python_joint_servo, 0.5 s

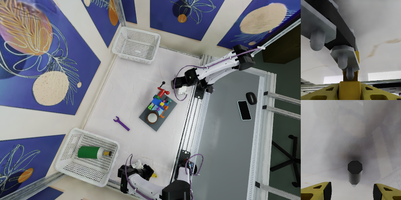R joints 30 74 38 -54 25 -85, 193 -278 43, 20 -37 -91, 90 43 2, 36. L joints 15 109 70 -79 -16 28, 200 408 51, -52 15 -84, -27 -96 -1, 16. Camera 293 115 847, 8 -22 -97, -95 -31 -1
right.servo_j([0.528, 1.293, 0.670, -0.950, 0.431, -1.484])
right.gripper.move(0.036)
left.servo_j([0.270, 1.896, 1.223, -1.387, -0.279, 0.481])
left.gripper.move(0.016)

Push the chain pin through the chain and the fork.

right.servo_j([0.461, 1.352, 0.619, -0.820, 0.429, -1.541])
left.gripper.move(0.000)
